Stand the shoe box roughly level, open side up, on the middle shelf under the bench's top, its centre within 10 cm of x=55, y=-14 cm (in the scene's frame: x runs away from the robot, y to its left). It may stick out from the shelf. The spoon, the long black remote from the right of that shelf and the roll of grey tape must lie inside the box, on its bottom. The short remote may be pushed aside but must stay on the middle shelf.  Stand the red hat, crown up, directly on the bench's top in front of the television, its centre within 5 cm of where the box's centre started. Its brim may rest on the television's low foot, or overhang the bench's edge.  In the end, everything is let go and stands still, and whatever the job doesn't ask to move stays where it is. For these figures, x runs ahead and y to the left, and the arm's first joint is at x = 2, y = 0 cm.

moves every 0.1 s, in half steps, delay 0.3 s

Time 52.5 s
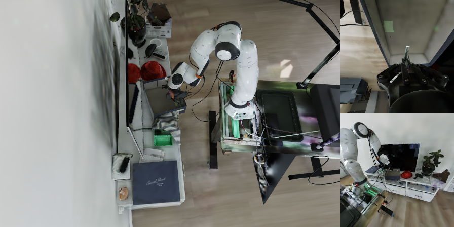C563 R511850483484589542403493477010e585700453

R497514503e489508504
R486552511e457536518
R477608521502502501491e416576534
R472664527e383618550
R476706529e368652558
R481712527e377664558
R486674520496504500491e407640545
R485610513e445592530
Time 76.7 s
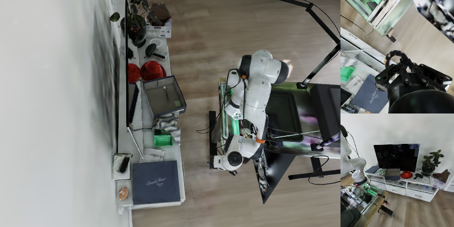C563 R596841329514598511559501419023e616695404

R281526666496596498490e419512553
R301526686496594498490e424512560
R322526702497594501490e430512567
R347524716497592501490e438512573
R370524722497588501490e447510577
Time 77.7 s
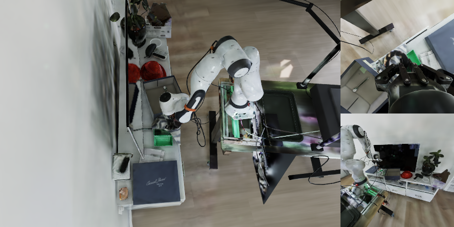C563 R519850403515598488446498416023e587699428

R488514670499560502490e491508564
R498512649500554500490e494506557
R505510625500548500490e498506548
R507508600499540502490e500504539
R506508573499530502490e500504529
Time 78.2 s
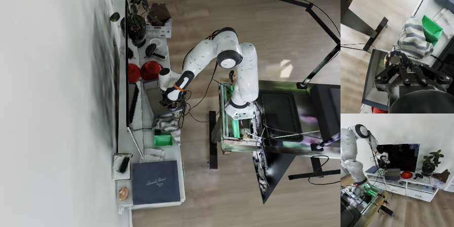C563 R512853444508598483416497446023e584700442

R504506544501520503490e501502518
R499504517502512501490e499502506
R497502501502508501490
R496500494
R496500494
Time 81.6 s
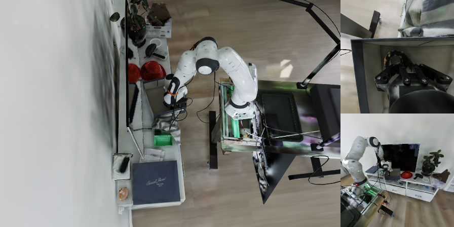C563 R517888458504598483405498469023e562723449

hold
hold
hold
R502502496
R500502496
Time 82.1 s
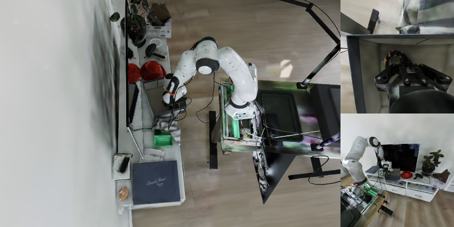C563 R515887458502598483406496467023e562723449

R500502496
R499502497
hold
hold
hold
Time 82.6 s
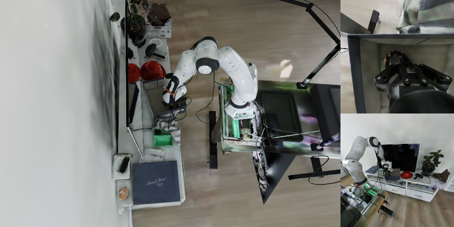C563 R515887458503598481406496467023e562723450

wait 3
R500500500500500500516
R500500500500500500516
R500500500500500500516
R500500500500500500508
hold
hold
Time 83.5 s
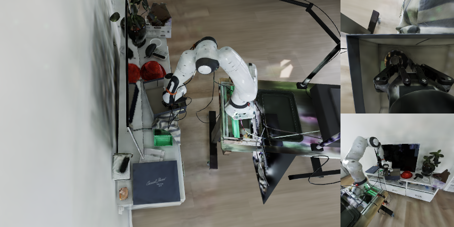C563 R515887458503598481406496467035e562723450

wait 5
R501482503
R499464506
R495432520
R492400536
R491374559
R493358574499500497500
R521362580493506492490
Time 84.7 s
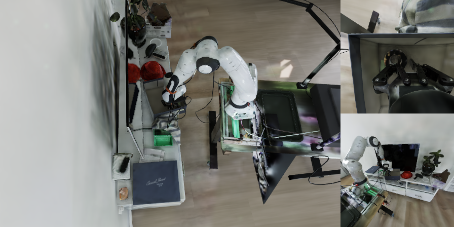C563 R514884459502598480406496467039e564721450

R544370582485512489490
R576386583475518487480
R600398585470522484487
R601418581471520487480
R593436571475518488490
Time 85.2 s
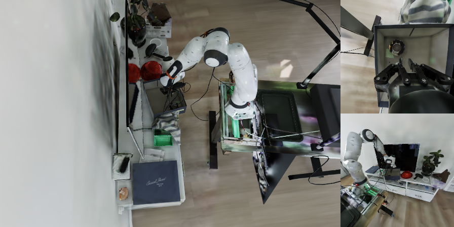C563 R513863473504596474405495470027e575709453

R582450561478516490490
R570468558482514492495
R563480564485514493495
R562488568487514494500
R557504572489516495500
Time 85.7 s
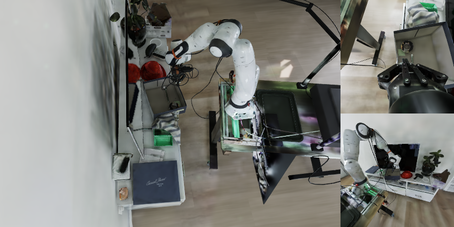C563 R530850488505589455401498485004e584703461

R555518578491516496500
R551528580493516497500
R534528560495512498500
R531534558494510499500
R530540560493510501500
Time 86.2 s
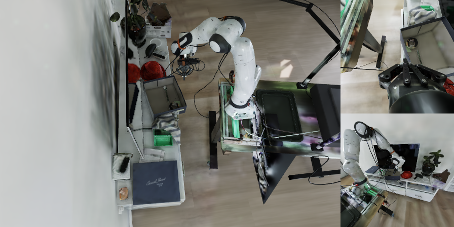C563 R542849501502585447400499495001e587704468

R534544566493512501500
R537558569492510503500
R537568569490508507500
R529570562492506507500
R522580552491504509500
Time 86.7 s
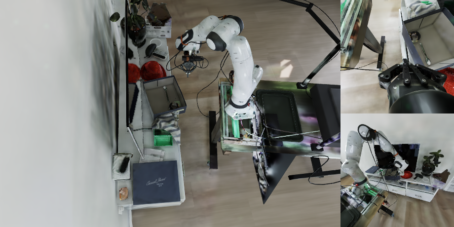C563 R549854512497582443400498502001e586710477

R515588544492500512500
R509590537492500514500
R506596531493496516500
R503600528492496518500
R500604524493494521500
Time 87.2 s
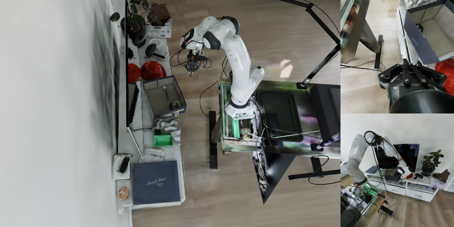C563 R555867522489579439401491506001e585721488

R497580521495496515500
R498582519495494515500
R495584520495494515500
R495594520494494519500
R498578519495496515500
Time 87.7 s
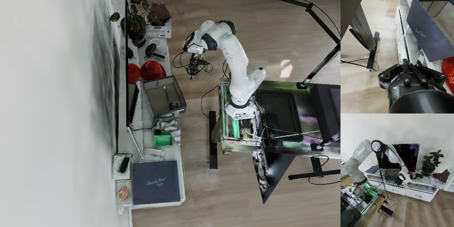C563 R557883525482574436402479503001e585736499

R496586518496496518500
R493590521497498521500
R488584521499498522500
R482592520501500527500
R477596522503504532500
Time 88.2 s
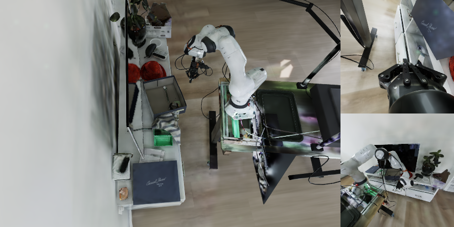C563 R557897527476570433406467500001e588750506

R480576520502504525500
R475574521505508527500
R465574524508510530500
R451572526512514536500
R446576526515518540500
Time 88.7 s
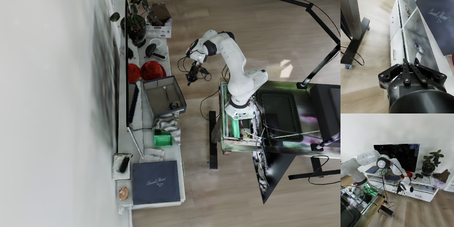C563 R554911529463564433413450501001e594766512

R445576525519520540500
R441574524519522540500
R434570520521524536500
R425568516522526534500
R417562508521528525500
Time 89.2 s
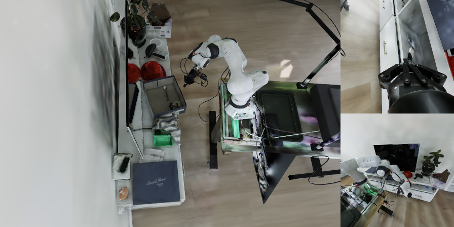C563 R544920532441555441430429504001e601779514

R412558500520530518500
R426548495517524510500
R424542488515524505500
R423536485515524500500
R423534480516524499500e463516481
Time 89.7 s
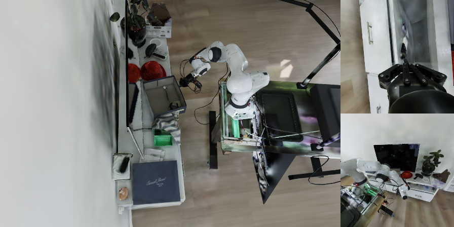C563 R529927534420545459449414505001e606791513

R442532478513520495500e462512483
R453534474510516492500
R460534471509512491500
R464530473508510493500
R472532474506510492500
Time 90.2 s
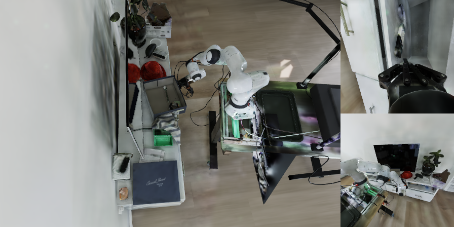C563 R513930533412542477456410505001e603795511

R479532477504508491500e463508481
R483532479504506491500e459506479
R486532478505504489500
R487530476505500489500
R490530478504500491500
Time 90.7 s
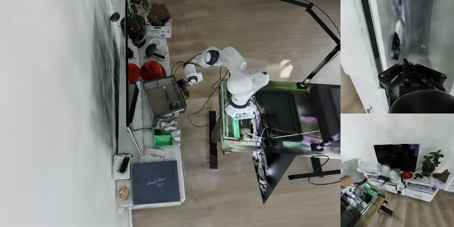C563 R505930532410541487458410505001e600796509

R494532480502502490500
R500532480502502490500e463504479
R503532479501500487500e464502482
R505530478501496489500
R505524478500494491500
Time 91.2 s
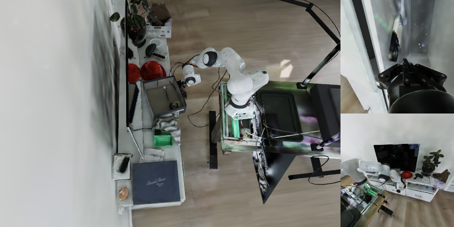C563 R501931531409541491458409505001e597796507

R507520484500496491500
R510520483500496491500
R507518484499496493500
R504512486498498495500
R501506494
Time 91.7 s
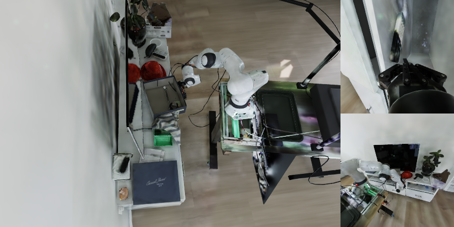C563 R501933530410543492456410504001e594797506

hold
hold
hold
hold
hold
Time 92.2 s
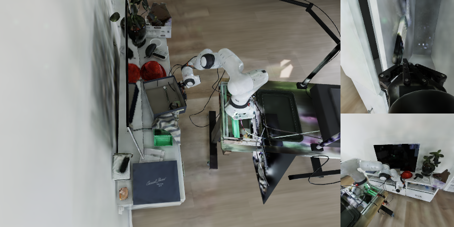C563 R501934528411545490455411504001e593797505

hold
hold
hold
hold
hold
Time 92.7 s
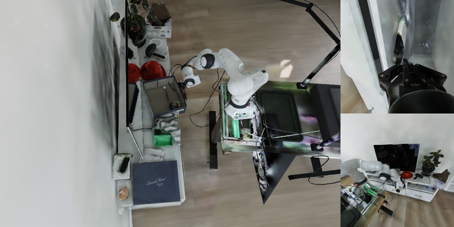C563 R501935529411545491454411504001e592797505

R488498497
R477496494
R466498493
R460498491
R461504493e464510473
R465510495e464516468
R473520496
R477522496
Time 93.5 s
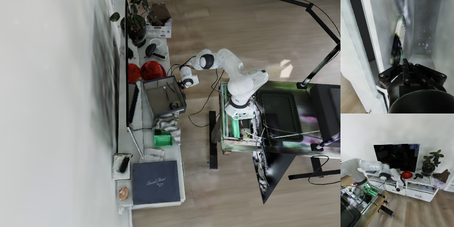C563 R497934528411545490454411504001e590797504

R487526500
R495530502
R501528503
R500520500
R496512498
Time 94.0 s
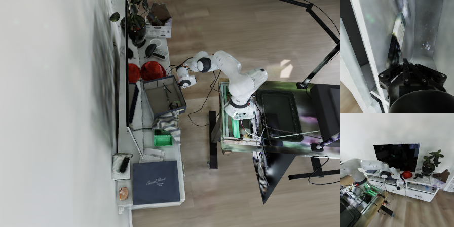C563 R492935527412547490452412504001e585799499

R496508498
R511508494
R525508489
R535508485
R544510481
